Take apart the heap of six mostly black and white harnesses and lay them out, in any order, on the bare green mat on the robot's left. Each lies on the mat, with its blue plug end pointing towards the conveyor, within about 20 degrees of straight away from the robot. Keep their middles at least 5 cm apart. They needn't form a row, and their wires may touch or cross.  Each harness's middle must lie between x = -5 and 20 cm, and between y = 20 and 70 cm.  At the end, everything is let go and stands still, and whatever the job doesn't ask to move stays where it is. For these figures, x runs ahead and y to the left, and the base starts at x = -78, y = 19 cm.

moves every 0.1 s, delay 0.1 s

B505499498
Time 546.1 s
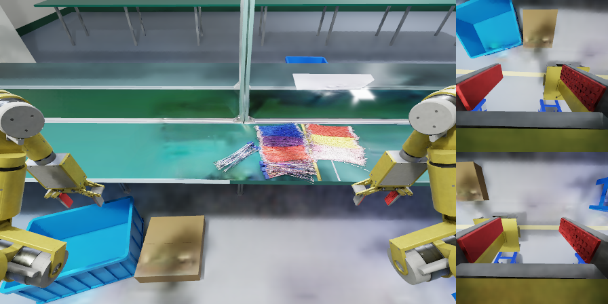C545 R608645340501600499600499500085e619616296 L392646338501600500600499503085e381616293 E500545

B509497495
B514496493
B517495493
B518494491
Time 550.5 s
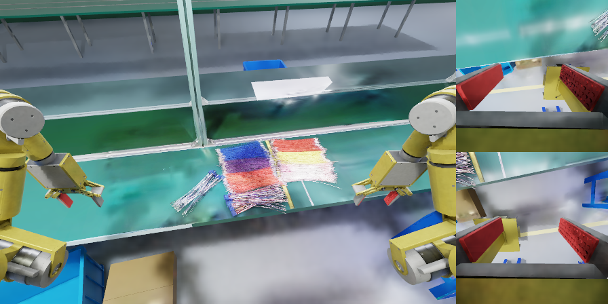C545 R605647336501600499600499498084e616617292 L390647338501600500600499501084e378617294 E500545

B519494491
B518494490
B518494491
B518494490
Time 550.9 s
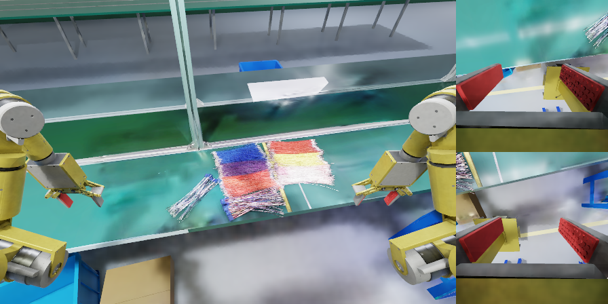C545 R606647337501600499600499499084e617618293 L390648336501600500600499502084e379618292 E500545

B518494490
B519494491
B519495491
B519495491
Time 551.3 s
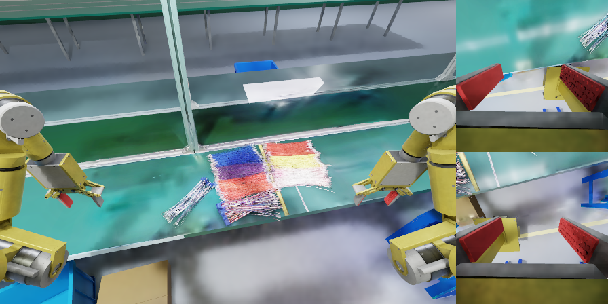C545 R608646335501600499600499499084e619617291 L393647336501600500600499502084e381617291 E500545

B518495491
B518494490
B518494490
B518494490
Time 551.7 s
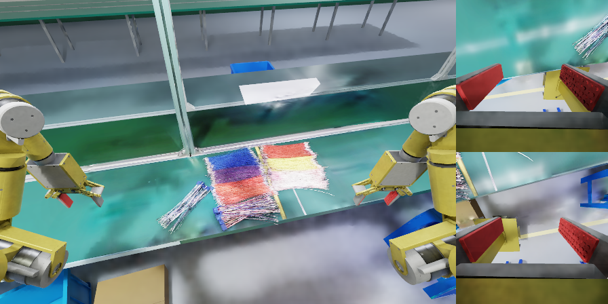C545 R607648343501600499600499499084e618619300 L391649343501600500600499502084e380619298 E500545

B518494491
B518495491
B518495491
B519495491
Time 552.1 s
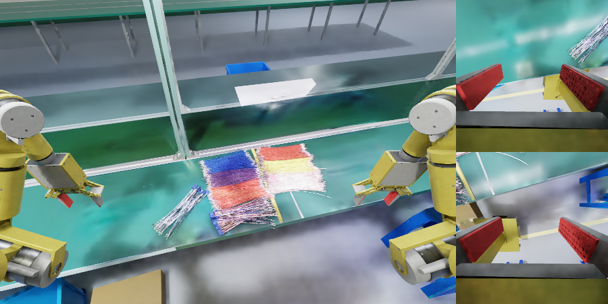C545 R610649340501600499600499499084e621619296 L395649340501600500600499502084e383619295 E500545

B519494490
B519494491
B519494490
B518494490
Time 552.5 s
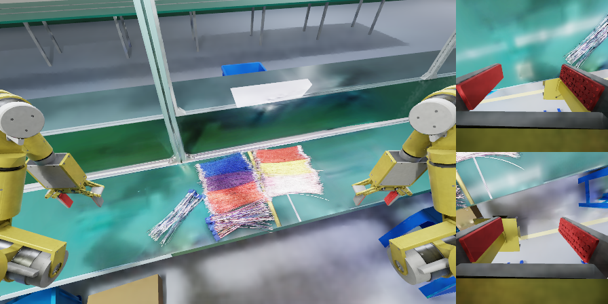C545 R606647338501600499600499499084e617618295 L391647339501600500600499502084e379618294 E500545

B518495491
B518495491
B518495491
B519494491
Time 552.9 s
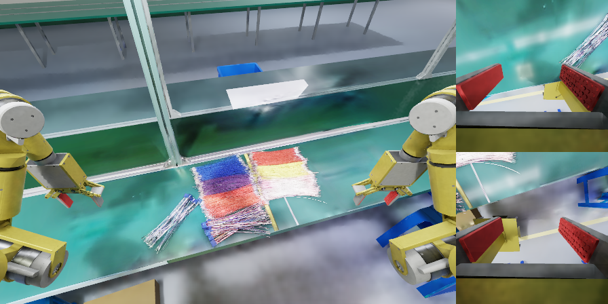C545 R606649336501600499600499499084e617619292 L390649336501600500600499502084e379619291 E500545

B519494490
B519494490
B519494490
B518495491
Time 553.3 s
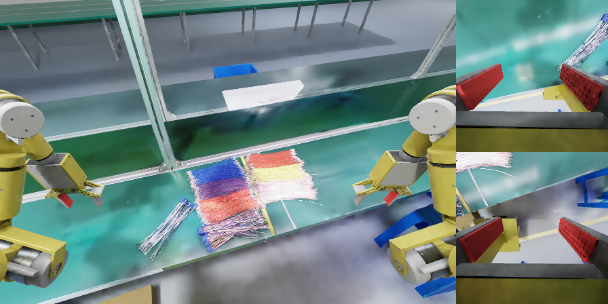C546 R606649345501600499600499501084e618619301 L390649339501600500600499504084e380619294 E500545

B518495491
B518495491
B518494491
B519494490
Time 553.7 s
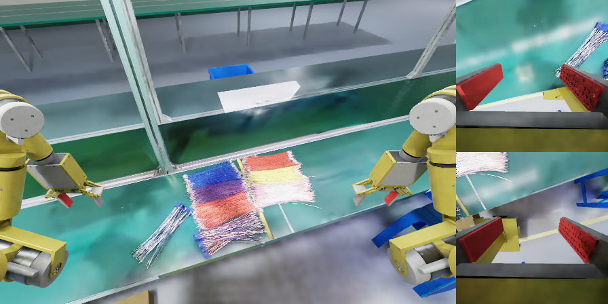C545 R606646339501600499600499499084e617617296 L391646340501600500600499502084e379617295 E500545

B519494491
B519495491
B519495490
B514496493
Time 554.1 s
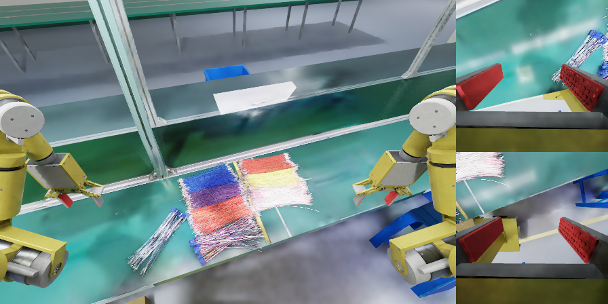C545 R608647342501600499600499498084e618618297 L393648343501600500600499501084e381618298 E500545

B509497496
hold
hold
hold
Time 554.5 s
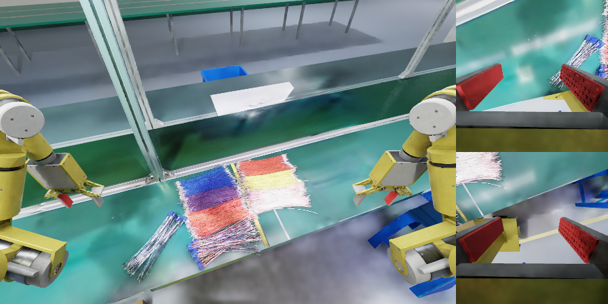C545 R607647340501600499600499500084e618618296 L392648338501600500600499503084e381618293 E500545

hold
L509503503500502500479
L517506506500504500478
L531511511500508500483
L542514514500511500500
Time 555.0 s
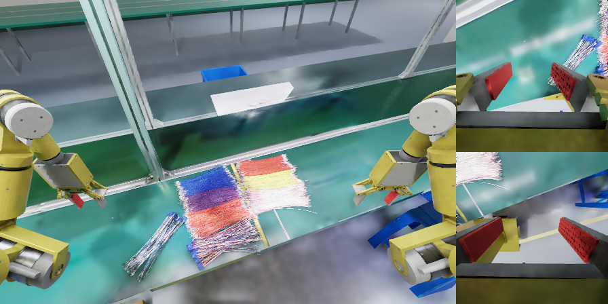C545 R607647340501600499600499500084e618618296 L397649340501600500600499498059e383618294 E500545

L550516516500514500506
L555518519500515501500e516492512
L556519519499515501500e518490513
L555519519499515501500
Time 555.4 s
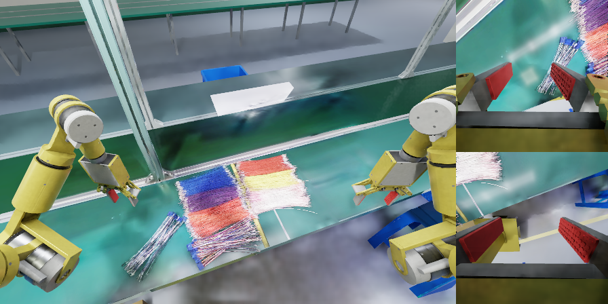C545 R607647340501600499600499500084e618618296 L418657348500600500598500478061e390616298 E500545

L553520517500513500500
L549521515500510500500
L542521512500506500500
L536520510500503500500
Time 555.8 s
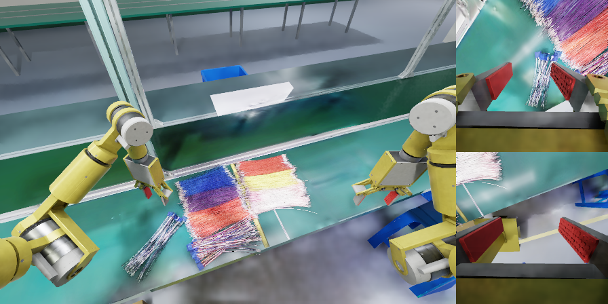C545 R607647339501600499600499500084e618618296 L440666355500600499592499462061e400612302 E500545

L525522505
L516523501e502499501
L507519498e494500501
L499515497
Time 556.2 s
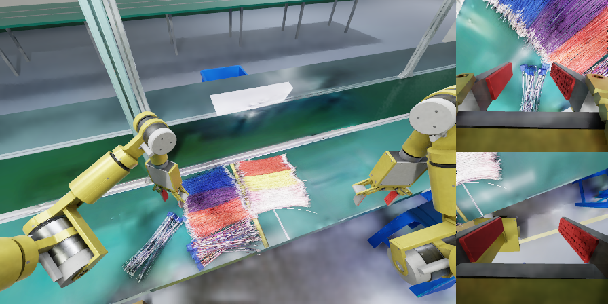C545 R607647340501600499600499500084e618618296 L450674357501600499592499460061e405611303 E500545

L499508498
L500503499
hold
hold
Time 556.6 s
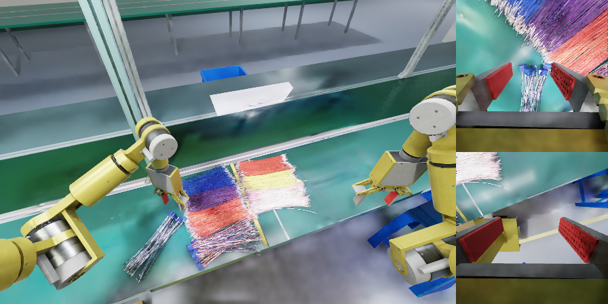C545 R607647340501600499600499500084e618618296 L450677357500600499592499460061e403612302 E500545

hold
L497506502500498500495
L495512504500497500495
L494516504500495501495
L495517504500494501492
L497517502500494500492e494501499
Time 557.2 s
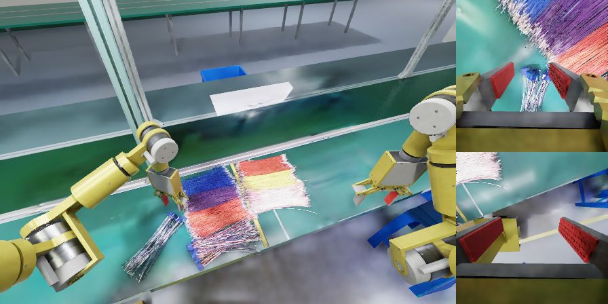C545 R607647340501600499600499500084e618618296 L448682358500600500594500465055e403613302 E500545

L498516500500495500492e494501499
L496511495500498500492
L497507491500500500492
L497504490500500500492
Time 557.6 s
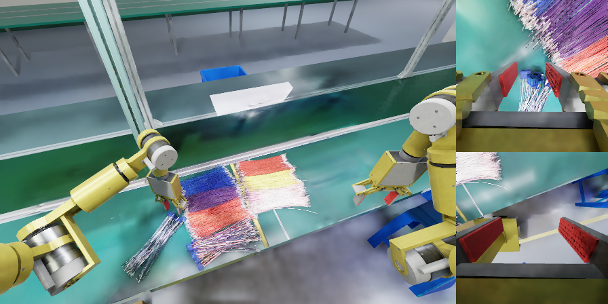C545 R607647340501600499600499500084e618618296 L447688358500600500595500470042e401615300 E500545

L497501489500500500492
L496501490500500500492
L497501492500500500492
L498500494500500500492
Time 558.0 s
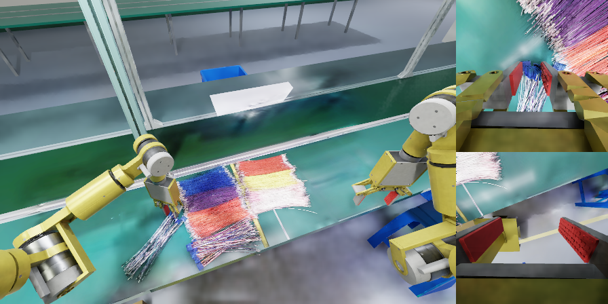C545 R607647340501600499600499500084e618618296 L446688354500600500595500470029e399618298 E500545

L498500495499500500492
L499501497499500500492e496499501
L500501500500500500492
L499500500500500500492
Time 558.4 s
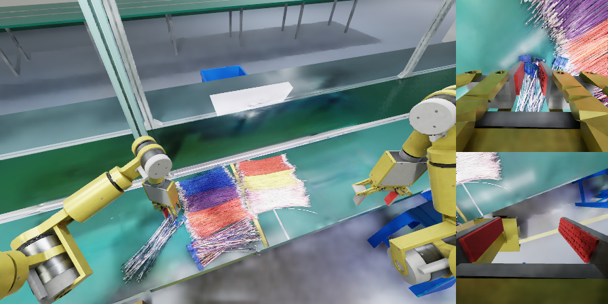C545 R607647340501600499600499500084e618618296 L445688352500600499595500470021e397618297 E500545

L500500500500500500492
L500500500500500500492
L500500500500500500495
L500500500500500500495
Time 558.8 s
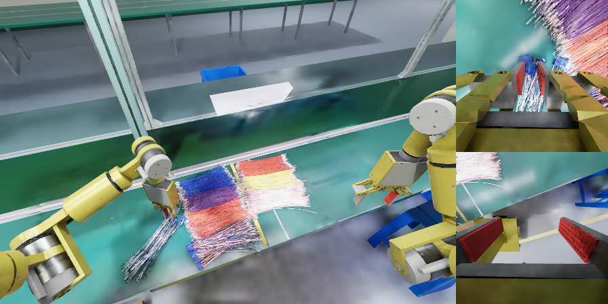C545 R607647340501600499600499500084e618618296 L445689352500600499595500470019e397618297 E500545

L500500500500500500506
hold
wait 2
L500500500500500500514
hold
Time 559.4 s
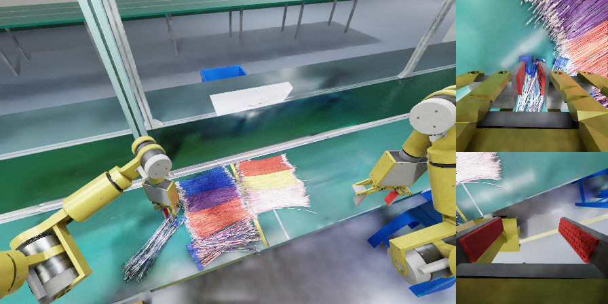C545 R607647340501600499600499500084e618618296 L445689352500600499595500470020e397618297 E500545

hold
L500500500500500500493
L500500500500500500492
L500500500500500500493
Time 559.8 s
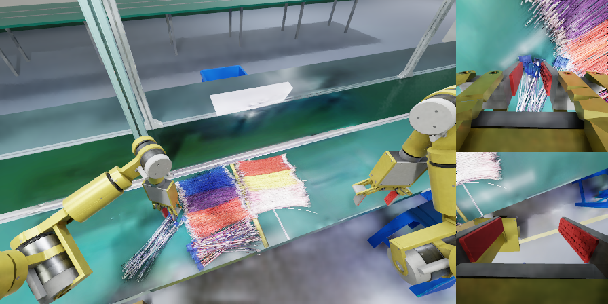C545 R607647340501600499600499500084e618618296 L445688352500600499595500470026e397618297 E500545

hold
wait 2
L501500503
L502500507
L503500508
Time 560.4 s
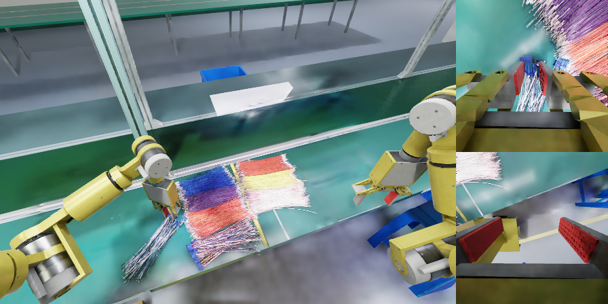C545 R607647340501600499600499500084e618618296 L445688353500600499595500470022e397618298 E500545

L503500508
L502500507
L502500506
L501500503
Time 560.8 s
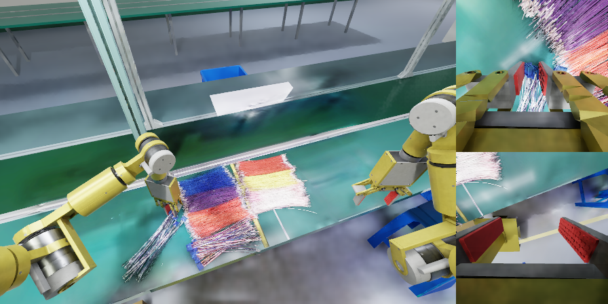C545 R607647340501600499600499500084e618618296 L446689356500600499595500470022e399616300 E500545

hold
hold
hold
L500500500500500500511
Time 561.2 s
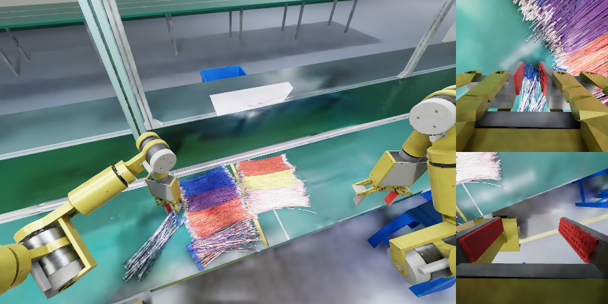C545 R607647340501600499600499500084e618618296 L446689356500600499595500470022e399615300 E500545

L500500500500500500511
L500500500500500500509
hold
hold
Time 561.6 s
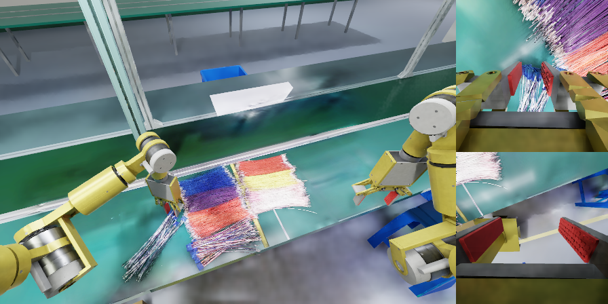C545 R607647340501600499600499500084e618618296 L446689356500600499595500470032e399615300 E500545

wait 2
L501500504
L501500507
L501500508
L501500507
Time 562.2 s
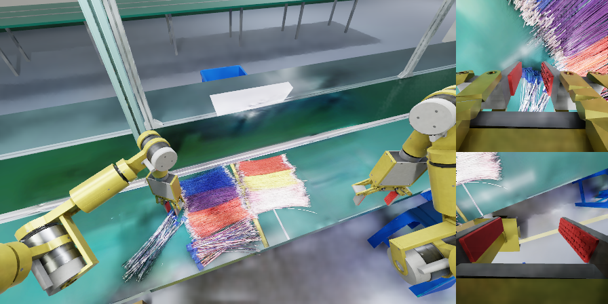C545 R607647340501600499600499500084e618618296 L446689358500600499595500470032e400614301 E500545

L500500503
hold
hold
hold
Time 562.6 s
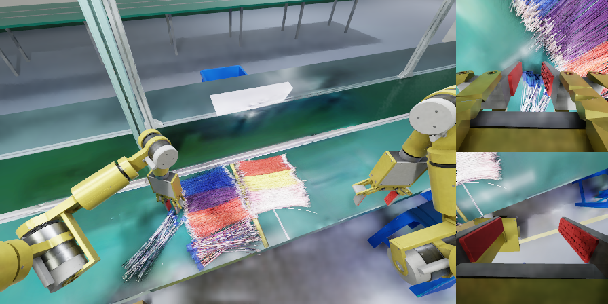C545 R607647340501600499600499500084e618618296 L447689359500600499595500470032e401613302 E500545

L499500501500500500495
L498500501500500500495
L497500501500500500495
L497500501500500500492
L497500498500500500492
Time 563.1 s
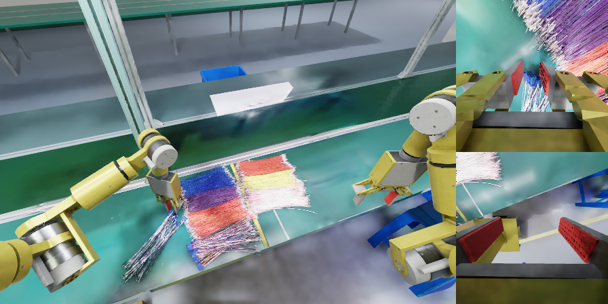C545 R607647340501600499600499500084e618618296 L446689359500600499595500470026e400613302 E500545

L498500495500500500492
L497500493
L496501491
L497501491
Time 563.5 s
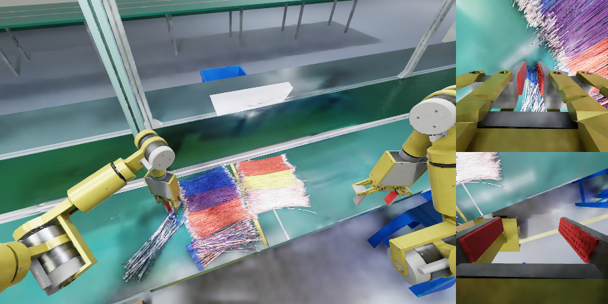C545 R607647340501600499600499500084e618618296 L445688358500600499595500470017e399614301 E500545

L497501492e491503497
L498501493e492502498
L497500495
L499500498500500500495
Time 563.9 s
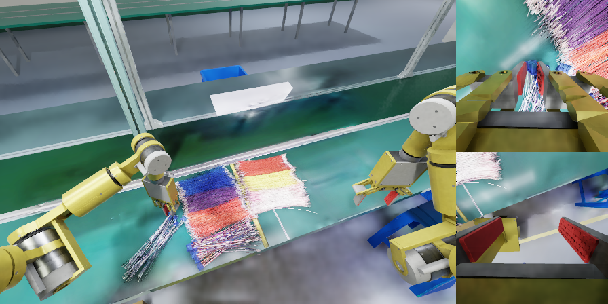C545 R607647340501600499600499500084e618618296 L444688355500600500595500470017e396616299 E500545

L500500499500500500495
L500500500500500500493
L500500500500500500495
L499501500500500500495
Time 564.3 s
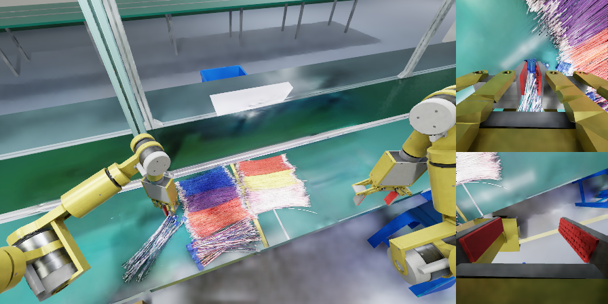C545 R607647340501600499600499500084e618618296 L444688354500600500595500470012e396616299 E500545

L499501500500500500495
L500500500500500500495
L500500500500500500495
L500500500500500500495
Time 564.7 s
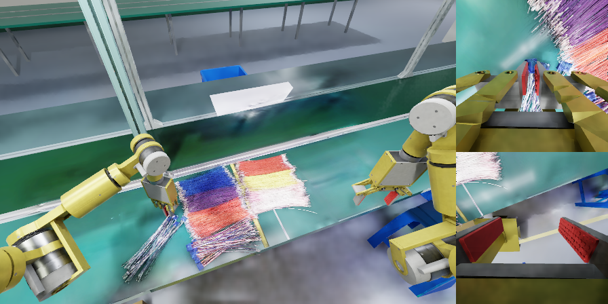C545 R607647340501600499600499500084e618618296 L444688354500600499595500470009e396616299 E500545

L500500500500500500506
hold
hold
hold
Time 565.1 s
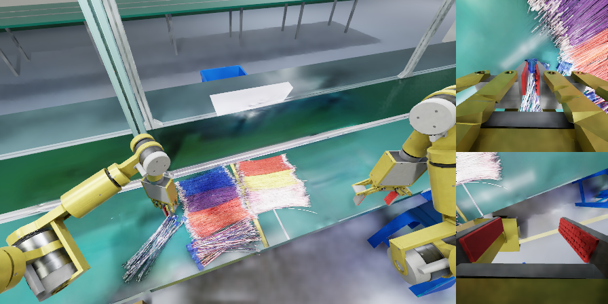C545 R607647340501600499600499500084e618618296 L444688354500600499595500470010e396616299 E500545

L500494500
L500488501
L500480502
L499474502
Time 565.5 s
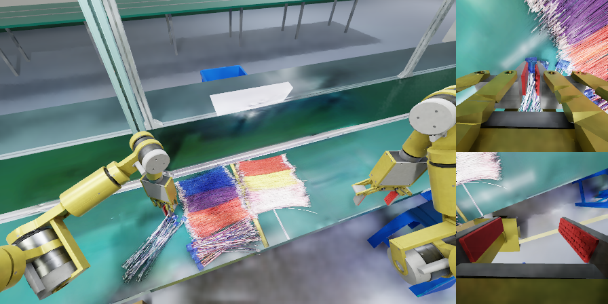C545 R607647340501600499600499500084e618618296 L443685354500600499595500470010e395615300 E500545

L493468501
L488466500
L478475497
L470484494
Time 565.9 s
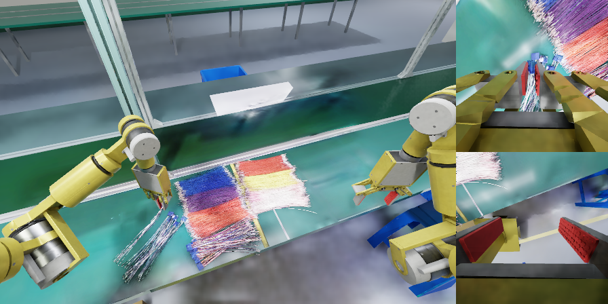C545 R607647339501600499600499500084e618618296 L440672354500600499595500470010e393612302 E500545

L473493494
L481498496
L491500498
L497500499
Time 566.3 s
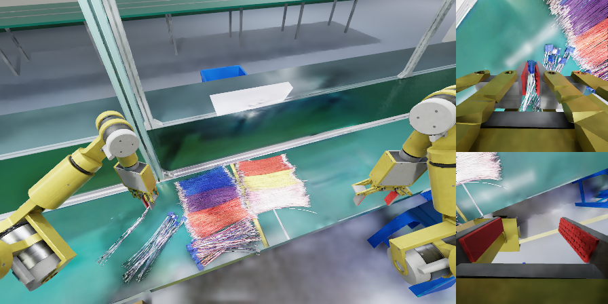C545 R607647340501600499600499500084e618618296 L430669352500600500595500470010e387613300 E500545

hold
hold
hold
L491500498500498500500
L481500495500497500500
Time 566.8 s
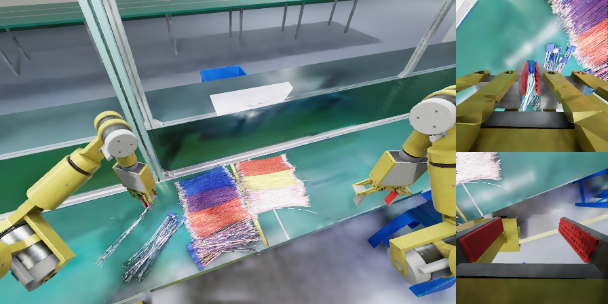C545 R607647339501600499600499500084e618618296 L429669351500600500596500470010e385613300 E500545

L465500491500494500500
L452501489500491500500
L443501487500488500500
L438501484500486500500
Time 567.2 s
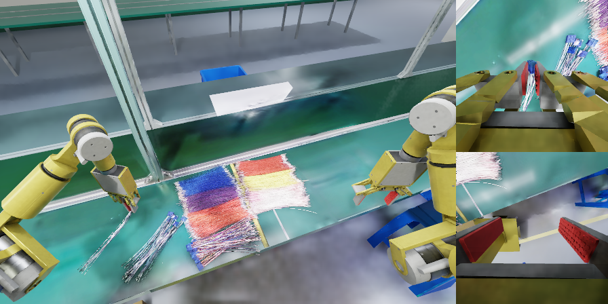C545 R607647340501600499600499500084e618618296 L413669347500600500598500480010e375616294 E500545

L436501484500484501500
L436501484500483501500
L437500484500483500500
L436500484500483500500
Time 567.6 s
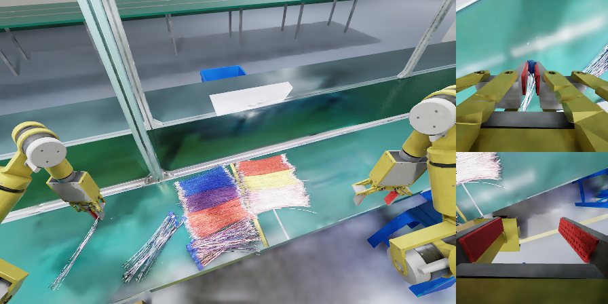C545 R607647340501600499600499500084e618618296 L387669341500600500600500504010e361618282 E500545

L436500484500483500500e480504472
L436501484500483500500e483503473
L438501484500484500500
L437500483500485500500
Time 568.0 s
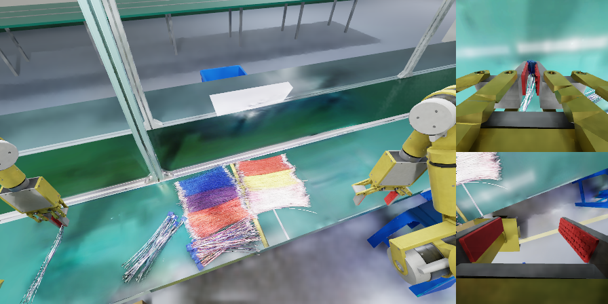C545 R607647340501600499600499500084e618618296 L360668334500600500596500528010e351618270 E500545

L437500484500487500500
L436500484500488501500
L436501484500491501500
L437501484499495500500
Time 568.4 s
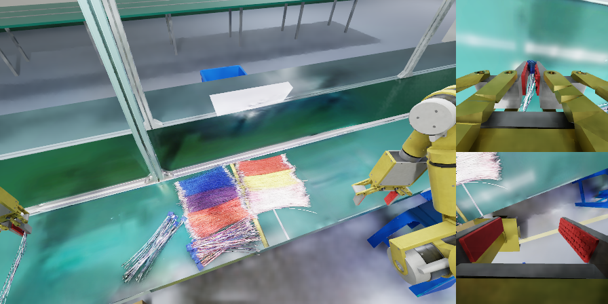C545 R607647340501600499600499500084e618618296 L334669327500600500589500545010e343615261 E500545

L442510486499497500500
L447519490e491493491
L462528494e498499495
L476533499
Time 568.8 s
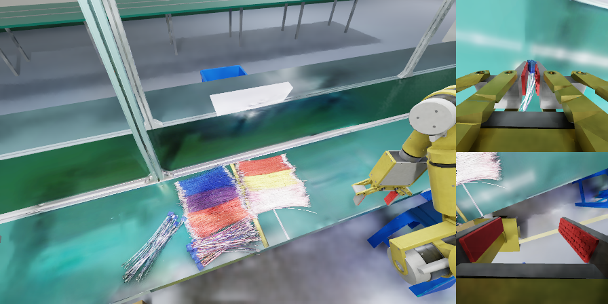C545 R607647340501600499600499500084e618618296 L311674322500600500588500548010e337611256 E500545

L487530501
L493527501
L497520502
L499514501
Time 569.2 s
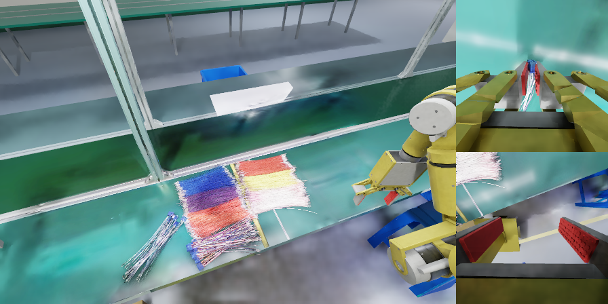C545 R607647340501600499600499500084e618618296 L305686323500600500588500548010e338611256 E500545

L500507501500500500515
L500502500500500500515
L500500500500500500513
hold
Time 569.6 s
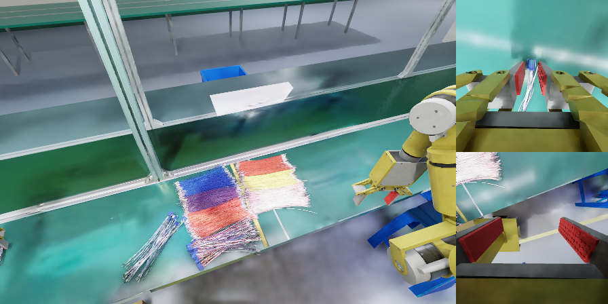C545 R607647340501600499600499500084e618618296 L305689323500600500588500548022e338612256 E500545

hold
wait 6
L501489500
L502478500
L513465504
